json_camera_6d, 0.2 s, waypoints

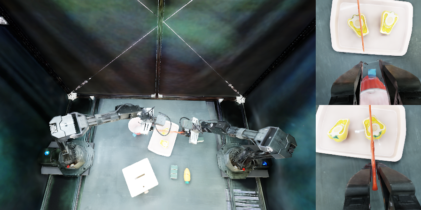R 146 172 1088, -67 22 71, 17 -89 43, 4. L -32 133 1043, 33 48 81, -20 88 -44, 25. Camera 1121, 2 -43 -90
{"right": {"position": [0.146, 0.172, 1.088], "rotation": [-0.723, -0.409, -0.557, 0.166, -0.885, 0.434], "gripper": 0.004}, "left": {"position": [-0.032, 0.133, 1.043], "rotation": [0.922, 0.015, -0.386, -0.199, 0.876, -0.440], "gripper": 0.025}}

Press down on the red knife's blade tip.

{"right": {"position": [0.148, 0.155, 1.099], "rotation": [-0.729, -0.409, -0.548, 0.178, -0.887, 0.426], "gripper": 0.000}, "left": {"position": [-0.049, 0.088, 1.031], "rotation": [0.923, 0.004, -0.386, -0.184, 0.883, -0.432], "gripper": 0.026}}
